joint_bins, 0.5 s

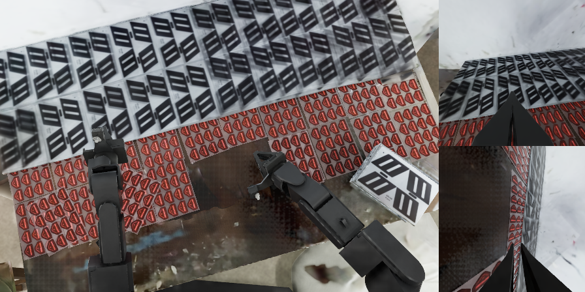R joints -43 28 65 -80 34 23 0, 535 -45 65, 58 63 -51, 42 30 85, 12. L joints 17 -13 8 98 6 4 -49, 536 361 190, 90 23 -38, 23 -97 -5, 0. Camera 178 34 1373, 28 2 -96, 8 -100 0

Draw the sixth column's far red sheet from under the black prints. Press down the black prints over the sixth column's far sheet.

114 95 134 160 135 136 132 30 146 131 113 95 134 114 128 0
